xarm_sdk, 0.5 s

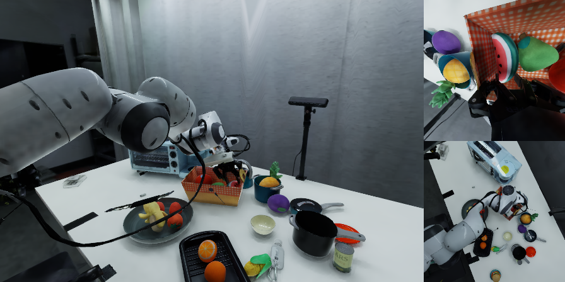R 816 104 54, 22 -22 -95, -35 89 -29, 50. Camera 110 -418 499, 71 65 -27, 66 -75 -5
arm.set_servo_cartesian([816.2, 103.9, 54.0, -163.0, 6.7, -156.5])
arm.set_gripper_position(481)

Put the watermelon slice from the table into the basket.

arm.set_servo_cartesian([794.9, 123.8, 139.1, -163.1, 6.5, -156.6])
arm.set_gripper_position(495)
